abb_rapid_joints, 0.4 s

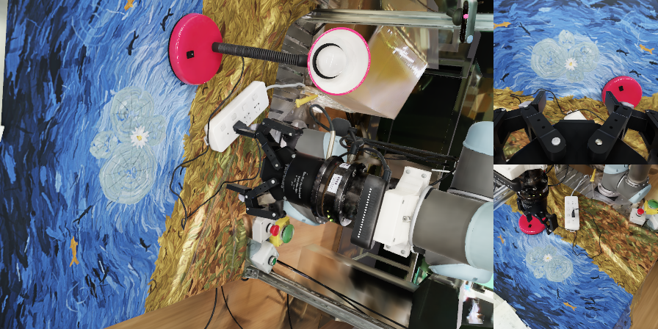R joints -11 -84 80 -88 -90 -13, 551 -9 226, 3 -1 -100, 5 -100 1, 82. Camera 1089 -106 623, -81 15 -56, -58 -19 79
MoveAbsJ [-11.2,-84.0,80.1,-87.7,-89.5,-13.0], vmax, fine, tool0;
g_MoveTo 82.3;

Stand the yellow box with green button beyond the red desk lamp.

MoveAbsJ [-9.8,-89.9,87.6,-89.0,-89.5,-13.5], vmax, fine, tool0;
